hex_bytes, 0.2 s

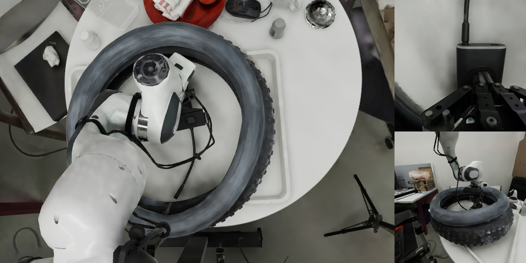R -146 980 175, 0 100 -2, -98 -1 -20, 0. Camera 1045, -9 99 9, 100 9 0

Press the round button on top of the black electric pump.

7FF803822800800800FFF
